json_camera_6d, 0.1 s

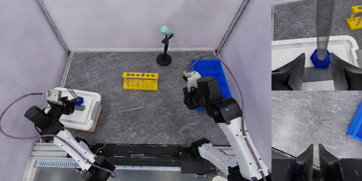R 238 46 776, -25 -18 95, 92 -36 18, 11. L -334 41 837, 25 -73 63, 97 20 -15, 43. Camera 967, -4 -50 -87
{"right": {"position": [0.238, 0.046, 0.776], "rotation": [-0.311, -0.914, -0.261, 0.916, -0.362, 0.175], "gripper": 0.011}, "left": {"position": [-0.334, 0.041, 0.837], "rotation": [0.021, -0.651, -0.759, 0.968, 0.203, -0.148], "gripper": 0.043}}

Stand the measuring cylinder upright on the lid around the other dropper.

{"right": {"position": [0.237, 0.043, 0.776], "rotation": [-0.308, -0.909, -0.280, 0.916, -0.363, 0.173], "gripper": 0.011}, "left": {"position": [-0.332, 0.057, 0.812], "rotation": [0.082, -0.636, -0.768, 0.956, 0.267, -0.119], "gripper": 0.043}}
